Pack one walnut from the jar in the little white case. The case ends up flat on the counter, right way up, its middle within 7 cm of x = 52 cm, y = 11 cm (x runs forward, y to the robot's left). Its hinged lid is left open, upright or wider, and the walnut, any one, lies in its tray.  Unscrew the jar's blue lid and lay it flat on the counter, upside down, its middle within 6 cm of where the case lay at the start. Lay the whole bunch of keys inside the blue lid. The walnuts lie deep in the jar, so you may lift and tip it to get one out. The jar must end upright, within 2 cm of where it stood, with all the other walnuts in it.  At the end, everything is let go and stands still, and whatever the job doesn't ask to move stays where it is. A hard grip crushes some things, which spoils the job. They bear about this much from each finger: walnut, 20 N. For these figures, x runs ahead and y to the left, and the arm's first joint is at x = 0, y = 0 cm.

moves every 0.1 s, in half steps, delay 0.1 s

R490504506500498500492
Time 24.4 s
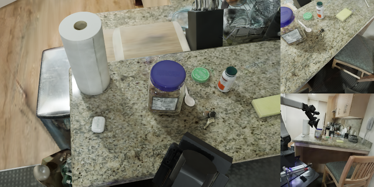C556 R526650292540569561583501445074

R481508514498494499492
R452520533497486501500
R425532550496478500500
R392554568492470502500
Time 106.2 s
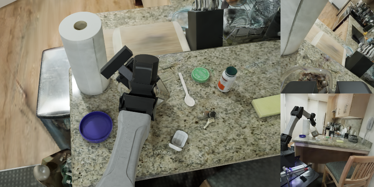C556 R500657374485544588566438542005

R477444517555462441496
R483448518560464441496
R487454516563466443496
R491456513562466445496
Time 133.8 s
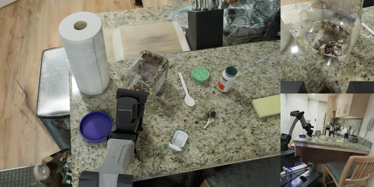C556 R493697360517559579598501478022

R475412441479564505500
R480428428472560505500
R489442416465556506500
R535452416463532509500
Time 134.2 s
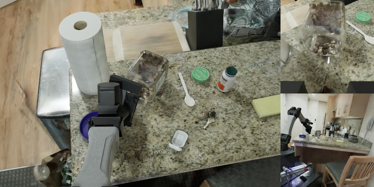C556 R488685356532567566590501455022

R574458420465510510500
R605476412464496512500
R627480405462488516500
R621472409465482517500
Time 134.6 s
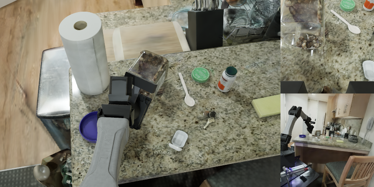C556 R504683345532580551586497450022

R604466418469474519500
R585470433474474518500
R577484442474476518500
R555506457479482514500
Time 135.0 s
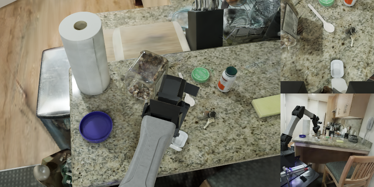C556 R525675337525586545589499454022

R535524469480486512500
R503528474483490511500
R490520485487492507500
R484512491493494505500
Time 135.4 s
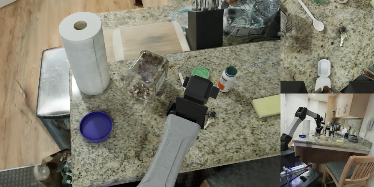C556 R531677333520589541590499457022

R487508495495494504500
R489508496496496503500
R489508496496496503500
R490506497
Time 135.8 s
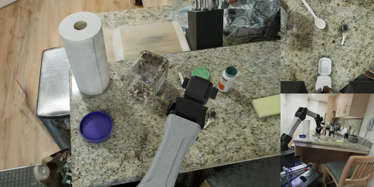C556 R531677333519590540591500458022

R492506498
R492506498
R495506502
R495504502
